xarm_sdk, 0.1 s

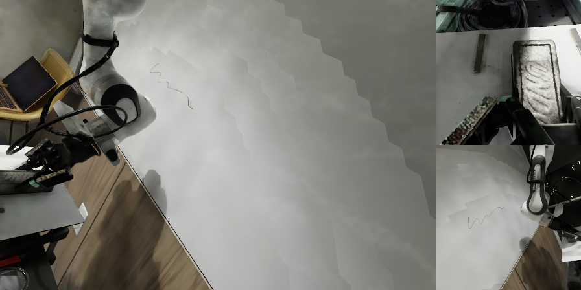R 304 20 74, -68 -4 -73, -5 100 -1, 44. Camera 138 -462 499, 83 49 -25, 54 -65 54
arm.set_servo_cartesian([304.0, 20.2, 73.9, -179.0, -42.8, -177.8])
arm.set_gripper_position(427)

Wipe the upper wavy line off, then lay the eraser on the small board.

arm.set_servo_cartesian([302.7, 26.3, 73.9, -180.2, -42.8, -177.6])
arm.set_gripper_position(808)
